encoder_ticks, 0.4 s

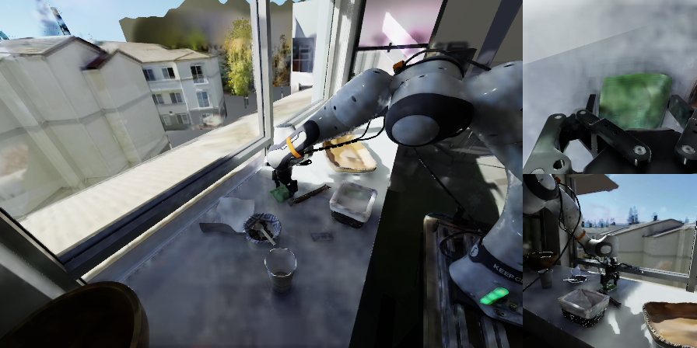R joints 17 48 -27 -94 28 136 -96, 674 -76 8, -1 0 -100, -96 29 1, 88. Camera 322 564 615, 50 -66 -56, -82 -57 -6
2240,2596,1739,984,2367,3594,956,88

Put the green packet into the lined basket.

2240,2596,1739,984,2367,3594,956,44
